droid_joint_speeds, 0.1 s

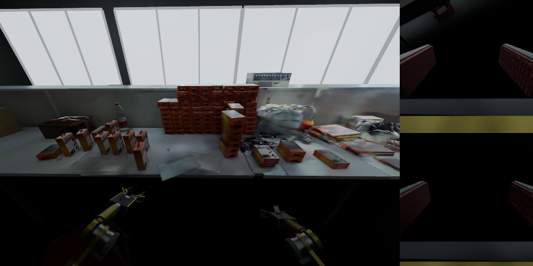R joints -102 90 -104 101 -19 -44 -158, 560 -431 -223, 74 -2 -67, -2 -100 0, 83. L joints -79 -86 116 -117 32 53 -12, 589 393 -75, 86 3 -51, -16 -93 -33, 73. Torso joints 54. Base. Head 0 26. Camera 52 1 593, 89 0 -45, 0 -100 -1

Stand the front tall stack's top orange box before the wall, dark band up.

[0.00, 0.00, 0.00, 0.00, 0.00, 0.00, 0.00, 0.00, -0.19, 0.05, 0.34, -0.29, 0.32, 0.42, 0.34, 0.20, 0.000, 0.000, 0.000, 0.00, 0.00, 0.00]
